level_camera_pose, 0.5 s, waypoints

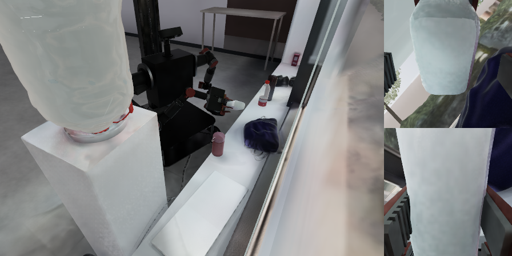R 254 674 1141, 94 33 3, -24 76 -60, 38. L 256 721 1198, 48 -45 -76, -25 76 -60, 69. Camera 1239, 0 60 80, 100 0 0
R563668535594533503476576440038 L564680549548455424475576440069

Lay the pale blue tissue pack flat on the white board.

R571661489593531480463583458034 L564681550548456424476576440070
